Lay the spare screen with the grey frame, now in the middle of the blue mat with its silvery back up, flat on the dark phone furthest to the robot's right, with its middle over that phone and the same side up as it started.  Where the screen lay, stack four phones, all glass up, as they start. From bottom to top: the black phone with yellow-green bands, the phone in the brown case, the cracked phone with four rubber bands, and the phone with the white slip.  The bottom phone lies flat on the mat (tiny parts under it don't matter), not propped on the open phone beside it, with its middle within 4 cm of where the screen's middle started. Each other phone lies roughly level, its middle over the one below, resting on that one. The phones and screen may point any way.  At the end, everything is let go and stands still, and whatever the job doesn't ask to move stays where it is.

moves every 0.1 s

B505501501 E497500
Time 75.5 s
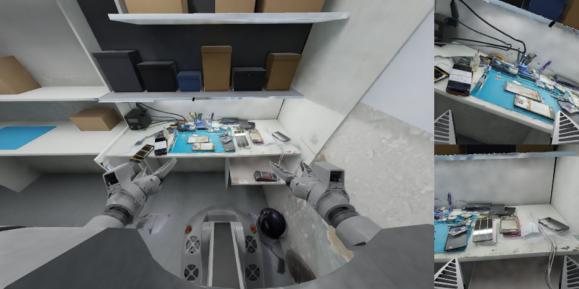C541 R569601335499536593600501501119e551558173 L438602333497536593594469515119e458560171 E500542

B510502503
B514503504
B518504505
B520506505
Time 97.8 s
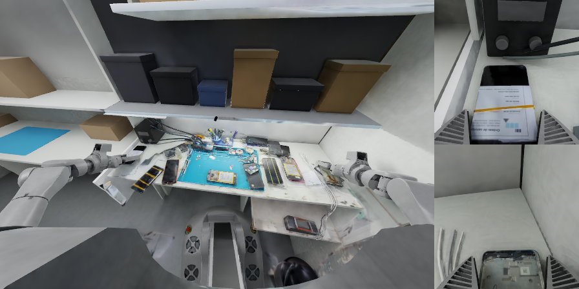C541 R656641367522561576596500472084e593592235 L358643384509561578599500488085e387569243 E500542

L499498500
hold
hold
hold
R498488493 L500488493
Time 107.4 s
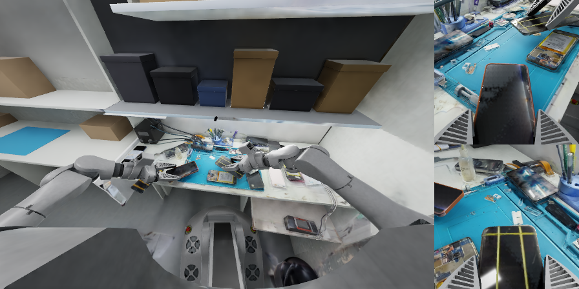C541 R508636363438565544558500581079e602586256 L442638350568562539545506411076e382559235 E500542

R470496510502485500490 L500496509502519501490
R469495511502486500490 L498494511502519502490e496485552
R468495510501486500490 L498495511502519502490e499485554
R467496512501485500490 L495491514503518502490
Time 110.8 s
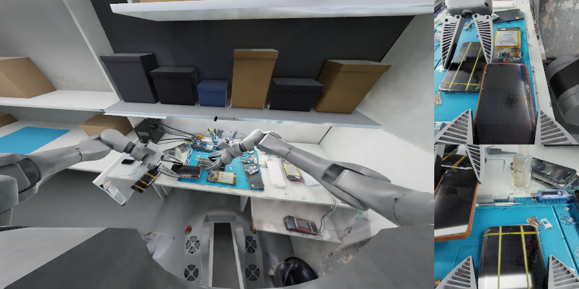C541 R480646372424565510514501599087e584582288 L445638353578563499492509401075e386541285 E500542

R500499503
R500499503
R503486500500500500508
R507473497500500500508
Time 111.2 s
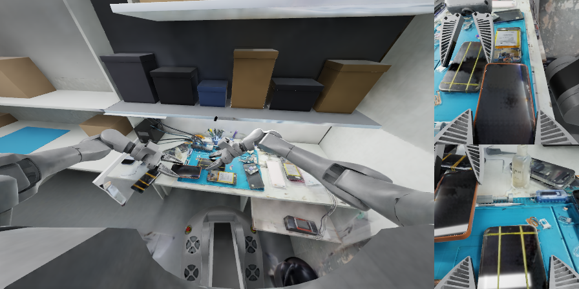C541 R481644372425565510514501599092e585582288 L445638353578563499492509401075e386541285 E500542

R501471486501500501505
R495479476502499501500
R488488468502498500500
R485490469502498500500
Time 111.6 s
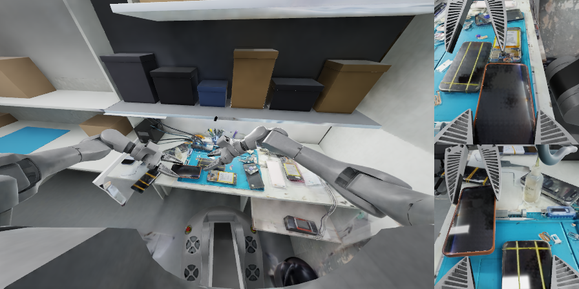C541 R478636363424564511513497599095e590582284 L445638353578563499492509401075e386541285 E500542

R478492474502499501500
R474495479502499501500
R468498483502498501500
R466499487
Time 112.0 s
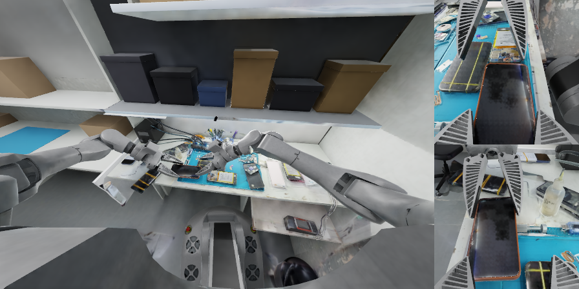C541 R468635356424564512511494599095e588584282 L445638353578563499492509401075e386541285 E500542

R466498490502499501500
R470497492503499501500
R477497494
R482500496
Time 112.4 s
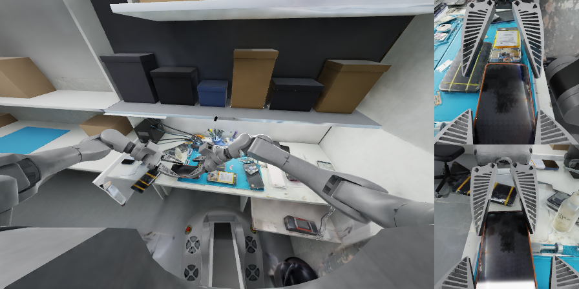C541 R458635353423563513510492599095e582587282 L445638353578563499492509401075e386541285 E500542

R485501498501499501500
R488502499
R489500500
R492499501
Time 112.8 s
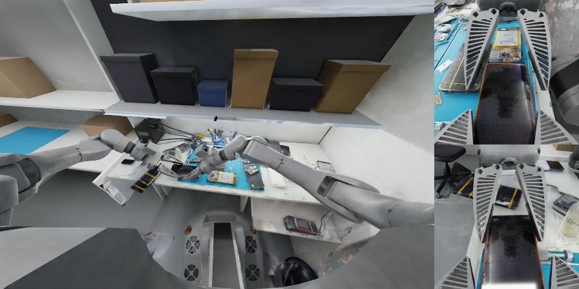C541 R454636351423562512510492599095e579587282 L445638353578563499492509401075e386541285 E500542

R495500502
R496501502
R496502502
R496502502
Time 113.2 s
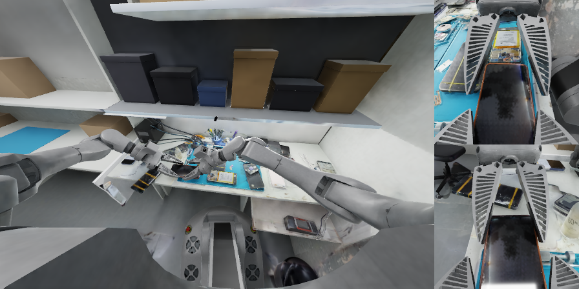C541 R453638352423562513510492599095e578588282 L445638353578563499492509401075e386541285 E500542

R496502502
R496502502e494503498
R497500501501500500468e495503498
R497499498500500500468
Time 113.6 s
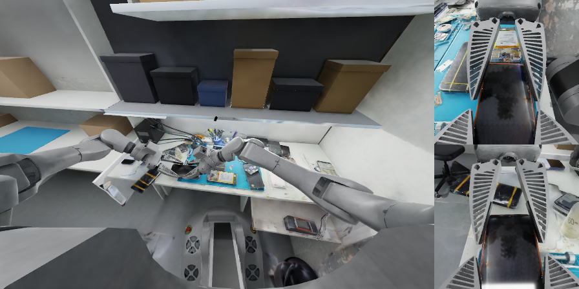C541 R452639352423562513510491599078e576588282 L445638353578563499492509401075e386541285 E500542

R499498499500500500485
R499498499500500501486
R499498499500500501486
R499498499500500501486
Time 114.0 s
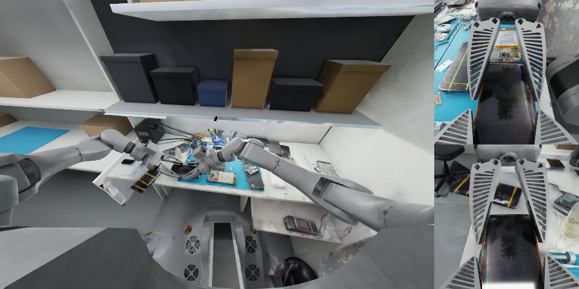C541 R452639352423562513510491599078e576589281 L445638353578563499492509401075e386541285 E500542

R499498500
R499498500
R499499500
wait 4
L500500500500500500514
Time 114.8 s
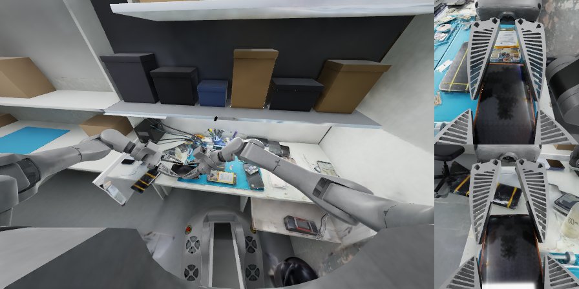C541 R452639352423562513510491599078e576589281 L445638353578563499492509401076e386541285 E500542

L500500500500500500514
L500500500500500500512
hold
hold
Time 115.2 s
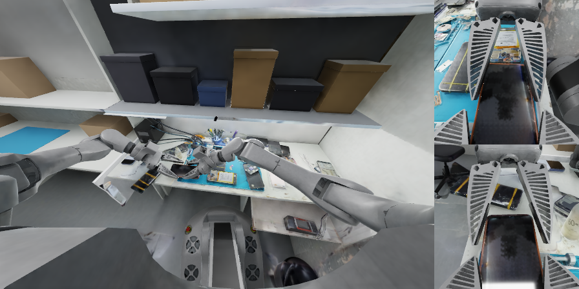C541 R452638352423562513510491599078e576589281 L445638353578563499492509401088e386541285 E500542

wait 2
L488492499
L477485499
R513500506 L472489497499491500500
R525500513 L473493497500483500500
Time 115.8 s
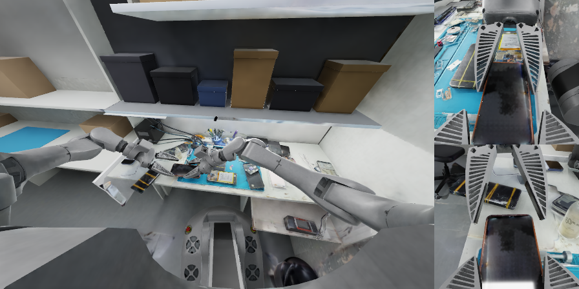C541 R454638354422562513510491599078e578588281 L438633354578562506500509400088e383536281 E500542

R533501517 L471501488498480500500
R534501517 L471505483497481500500
R534500518501501500490 L472505484497481500500
R534499518 L471505486496482499500
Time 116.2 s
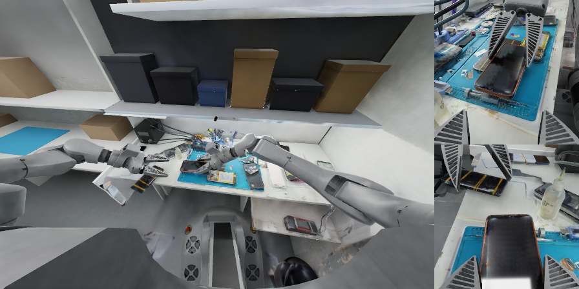C541 R465638360422561514511491599078e584586282 L429631352576560524523509403088e377529268 E500542

R520501510 L482509484496488501500
R520502509500501499490 L482519472494484501500e498501451
R526500512 L476522466493479501500e496497440
R534500517 L468521464492474500500e493502421
